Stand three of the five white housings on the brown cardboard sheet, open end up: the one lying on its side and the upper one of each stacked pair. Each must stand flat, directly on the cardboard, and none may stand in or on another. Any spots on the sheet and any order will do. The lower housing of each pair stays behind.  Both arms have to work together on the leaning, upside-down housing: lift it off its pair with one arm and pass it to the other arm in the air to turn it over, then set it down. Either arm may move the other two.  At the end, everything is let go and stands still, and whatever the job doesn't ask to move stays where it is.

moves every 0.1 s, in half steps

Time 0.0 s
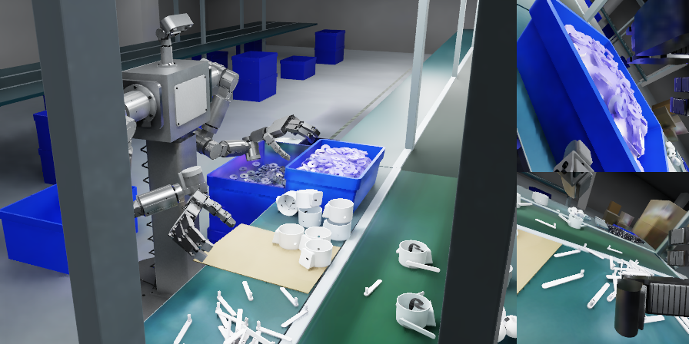C520 R471674597588536468542471586124e391674646 L542670798556581482576442472129e448671798

L495484474503502501500
L492470450507504502495
L490456425509504501500e459482470
L486446407511506500500e452478466
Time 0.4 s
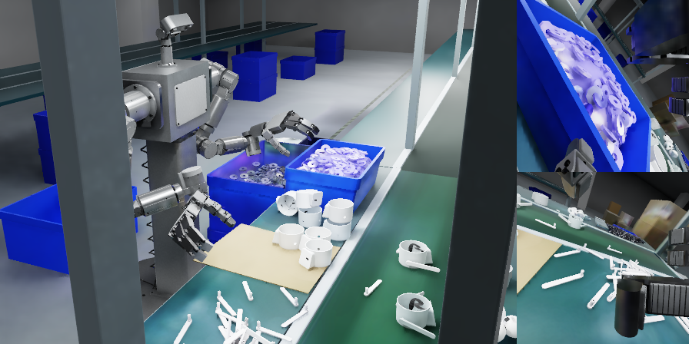C520 R471674597588536468542471586124e391674646 L540662785555582485575443466124e444668792

L484446402511508502500
L484446404513506502500
L487452398518508502500
L487460392520512503500e480474469
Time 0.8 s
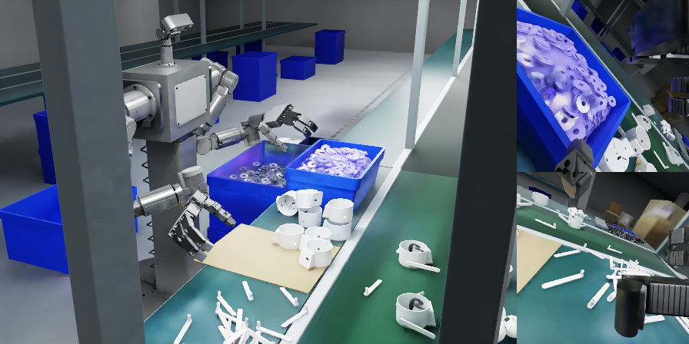C520 R471674597588536468542471586124e391674646 L536650761553584490573449454124e440661780

L488488391529518502500e492490495
L492514390537522503500
L498548405543526506496
L503572420546530505500e554522521
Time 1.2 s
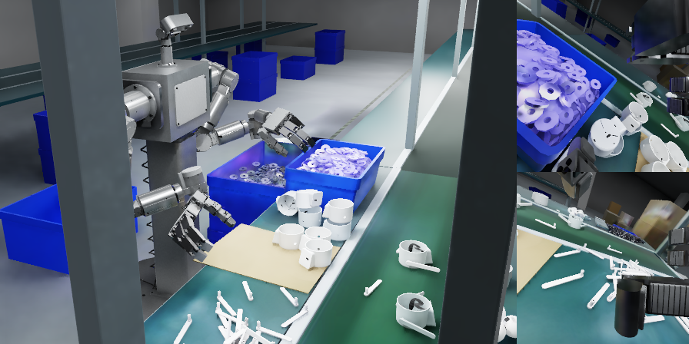C520 R471674597588536468542471586124e391674646 L534656739550587504563467430119e443659778

L506586434546530505500e561526529
L507594442548530504500
L507578455539524503500
L509560465531520504500
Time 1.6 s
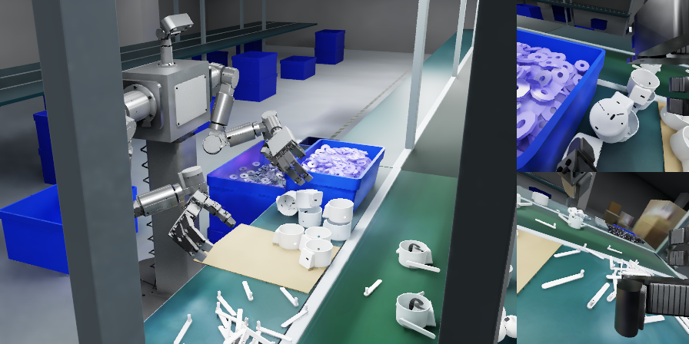C520 R471674597588536468542471586124e391674646 L535673727549584521548494412119e454662781

L507532483516510503500
L504506499
L501502504
L501502504
L503502503
L503502503
hold
L511518502
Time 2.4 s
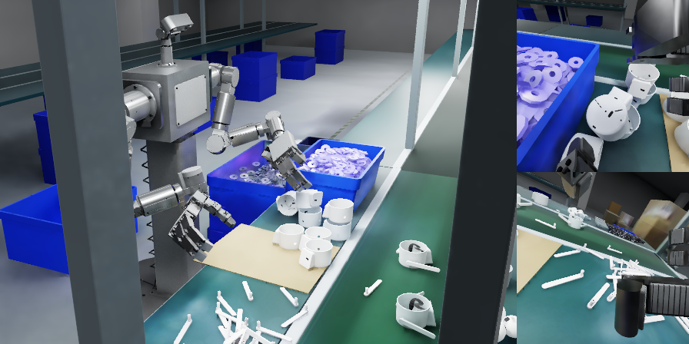C520 R471674597588536468542471586124e391674646 L536676726550584523545498411119e457662781

L523536504
L532550506
L536556506
L532552506
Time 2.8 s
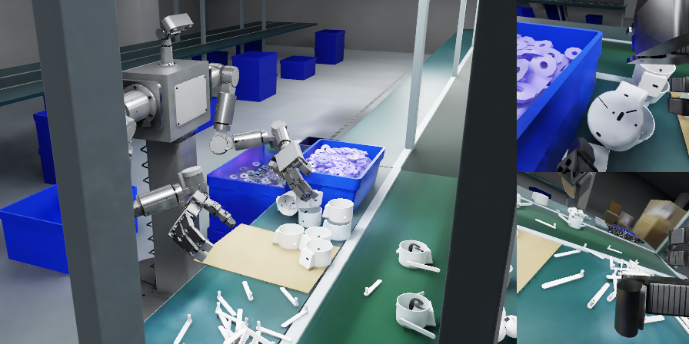C520 R471674597588536468542471586124e391674646 L543687727550583524545499411120e460664784

L526546501
L519534500
L513528502
L507514502499500498460
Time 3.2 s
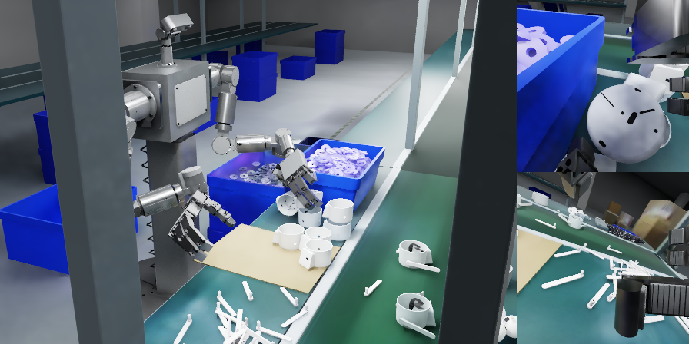C520 R471674597588536468542471586124e391674646 L546694727550583524545498411102e462664785

L502502499499500498460
L500500500500500500460
L501500502500500500460
L502500499500500500460
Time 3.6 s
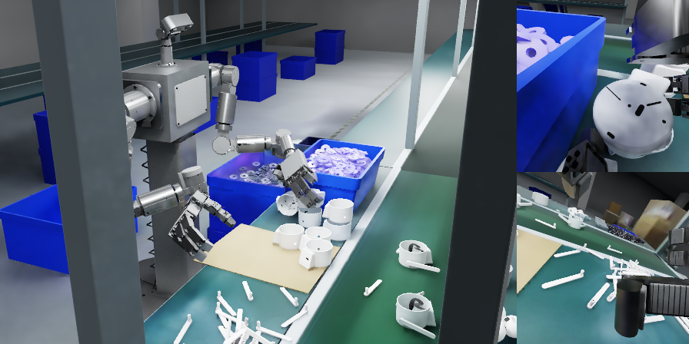C520 R471674597588536468542471586124e390674646 L547694727550583523545498411085e462664785

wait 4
R515492531503482497500 L494480500
R533484561506464494500 L487460498
R540482575508454493500 L479444495494500500490
R544480582508450493500e443498501 L474432492487502500490
